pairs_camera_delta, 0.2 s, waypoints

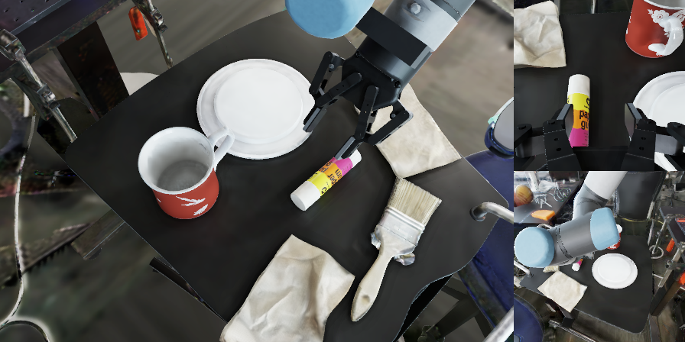R 97 -48 550, -53 74 42, -67 -66 33, 50. Camera 541, 0 -45 -89

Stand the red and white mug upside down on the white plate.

position x=-101 y=-32 z=-39 rotation rx=-0.1 ry=+0.1 rz=+0.0 grip=+1
